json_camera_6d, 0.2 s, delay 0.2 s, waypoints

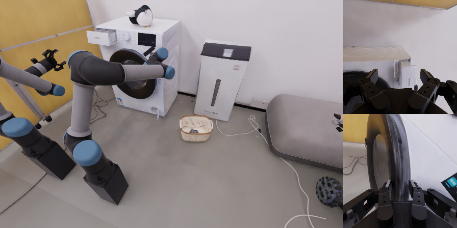R -185 -412 1198, -46 -8 88, 66 -69 28, 36. L -824 -431 1100, 41 -72 57, -6 -64 -77, 85. Camera 1142, 0 -73 -68
{"right": {"position": [-0.185, -0.412, 1.198], "rotation": [-0.592, -0.716, -0.371, 0.662, -0.694, 0.283], "gripper": 0.036}, "left": {"position": [-0.824, -0.431, 1.100], "rotation": [-0.910, -0.281, 0.304, -0.059, -0.639, -0.767], "gripper": 0.085}}

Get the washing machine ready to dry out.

{"right": {"position": [-0.200, -0.406, 1.211], "rotation": [-0.599, -0.705, -0.378, 0.650, -0.705, 0.285], "gripper": 0.036}, "left": {"position": [-0.824, -0.431, 1.100], "rotation": [-0.908, -0.283, 0.308, -0.061, -0.638, -0.767], "gripper": 0.085}}
